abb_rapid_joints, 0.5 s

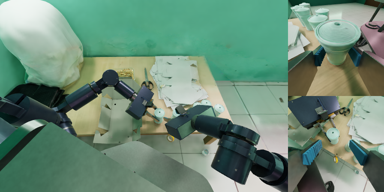R joints 147 -98 11 95 35 -74 -144, 445 55 161, 33 54 -77, 85 -52 0, 60. L joints -100 -84 117 -95 -62 71 64, 469 119 56, 3 -86 -51, -100 -3 0, 42. Torso joints 113. Base. Head 28 55. Camera 145 37 700, 51 26 -82, 46 -89 0
T_ROB_R: MoveAbsJ [147.2,-97.7,10.9,95.1,34.7,-73.9,-143.7], vmax, fine, tool0;
T_ROB_R: g_MoveTo 60.3;
T_ROB_L: MoveAbsJ [-99.9,-83.8,116.7,-94.6,-62.3,71.4,64.5], vmax, fine, tool0;
T_ROB_L: g_MoveTo 41.6;
Set_torso [113.0];
Set_base [0.0,0.0,0.0];
Set_head [28.0,54.9];

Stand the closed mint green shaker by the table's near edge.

T_ROB_R: g_MoveTo 60.6;
T_ROB_L: MoveAbsJ [-96.0,-74.8,109.8,-113.5,-66.5,77.8,53.8], vmax, fine, tool0;
T_ROB_L: g_MoveTo 0.0;
Set_head [27.9,54.9];
